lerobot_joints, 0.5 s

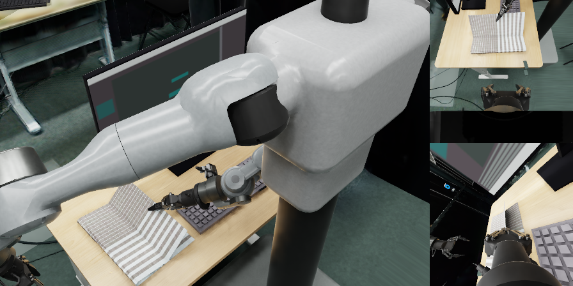R joints -43 75 -52 74 92 26 15, 396 192 54, 66 58 -48, 5 -67 -74, 3. L joints -2 -25 84 -51 -20 -28 46, 358 544 78, -1 -31 -95, -100 1 0, 86. Camera -330 579 1044, 55 -50 -67, -68 -74 -1
{"right_j1.pos": -43.3, "right_j2.pos": 75.5, "right_j3.pos": -52.5, "right_j4.pos": 73.6, "right_j5.pos": 91.6, "right_j6.pos": 25.6, "right_j7.pos": 14.8, "right_grip.pos": 3, "left_j1.pos": -2.0, "left_j2.pos": -24.8, "left_j3.pos": 84.1, "left_j4.pos": -50.6, "left_j5.pos": -20.4, "left_j6.pos": -28.3, "left_j7.pos": 45.9, "left_grip.pos": 96}

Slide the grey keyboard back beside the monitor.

{"right_j1.pos": -43.5, "right_j2.pos": 74.9, "right_j3.pos": -52.6, "right_j4.pos": 72.9, "right_j5.pos": 92.2, "right_j6.pos": 24.6, "right_j7.pos": 15.8, "right_grip.pos": 23, "left_j1.pos": -2.0, "left_j2.pos": -24.8, "left_j3.pos": 84.1, "left_j4.pos": -50.6, "left_j5.pos": -20.4, "left_j6.pos": -28.3, "left_j7.pos": 45.9, "left_grip.pos": 97}
